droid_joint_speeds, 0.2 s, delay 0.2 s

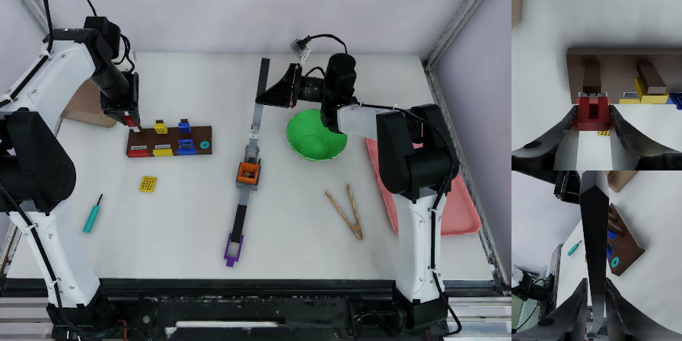R joints 13 137 90 47 -66 53, 489 -22 139, 18 98 -1, 60 -12 -79, 12. L joints -1 126 112 -63 -1 -4, 454 305 99, 25 2 -97, 8 -100 0, 27. Camera 1 4 715, 44 -2 -90, 0 -100 2

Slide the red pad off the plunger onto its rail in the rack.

[0.00, 0.00, 0.00, 0.00, 0.00, 0.00, 1.00, 0.00, -0.01, -0.08, 0.09, -0.02, -0.01, 0.82]
